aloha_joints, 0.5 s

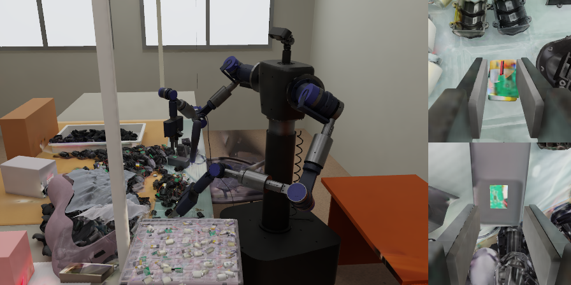R joints 130 -66 -95 -96 32 131 -106, 451 -344 114, 1 0 -100, 74 67 1, 29. L joints 59 61 -42 -89 -19 56 -39, 630 266 21, 59 -27 -76, -41 -91 1, 20. Camera 940 1675 892, -32 -88 -34, -94 34 0
[1.033, 1.065, -0.739, -1.556, -0.331, 0.985, -0.674, 0.22, 2.272, -1.157, -1.662, -1.669, 0.562, 2.295, -1.846, 0.32]

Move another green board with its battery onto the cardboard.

[1.029, 1.032, -0.756, -1.664, -0.352, 1.072, -0.684, 0.19, 2.267, -1.156, -1.660, -1.663, 0.566, 2.291, -1.849, 0.32]
